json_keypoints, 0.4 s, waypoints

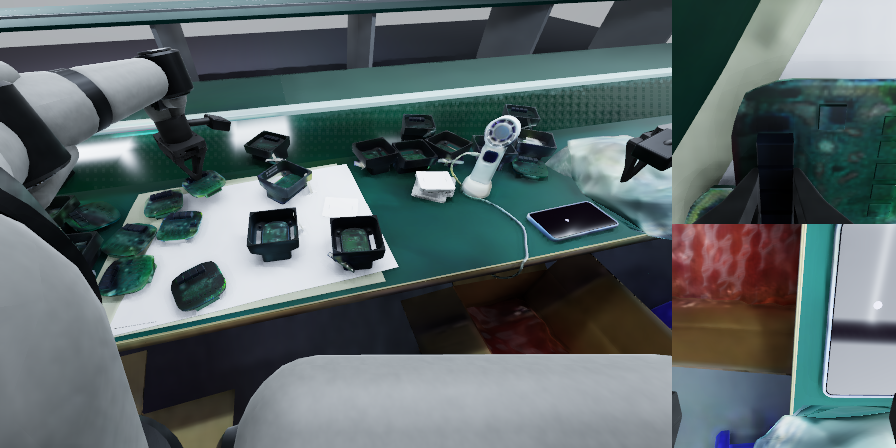R 394 -439 143, 0 0 -100, 97 26 0, 89. L 572 384 60, -1 0 -100, -68 -73 0, 13. Base. Camera 63 62 418, 70 1 -72, 0 -100 -1
{"right": {"points": [393.8, -438.3, 263.3, 340.9, -452.5, 143.4, 446.6, -424.5, 143.3]}, "left": {"points": [573.2, 383.7, 179.8, 560.8, 372.0, 59.9, 583.4, 396.2, 59.8]}, "base": [0.0, 0.0, 0.000]}

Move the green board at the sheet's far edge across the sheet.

{"right": {"points": [393.9, -438.3, 263.3, 340.6, -452.6, 143.4, 446.9, -424.5, 143.3]}, "left": {"points": [545.2, 344.5, 176.5, 531.6, 337.6, 56.8, 553.9, 350.7, 56.3]}, "base": [-0.2, 0.2, 0.000]}
